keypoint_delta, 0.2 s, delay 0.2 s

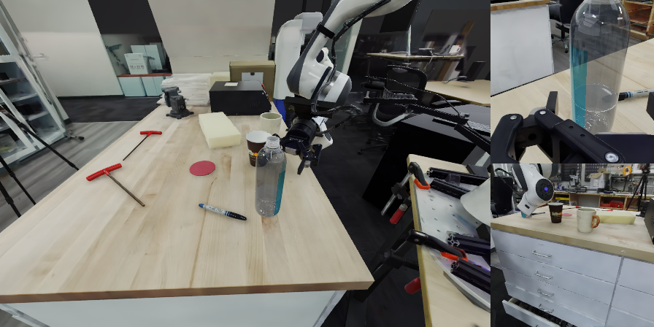R 87 260 369, -54 23 -81, -83 2 56, 88. Camera 364, -1 56 83, 100 1 0

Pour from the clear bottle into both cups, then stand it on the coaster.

R480512454480509505490505519
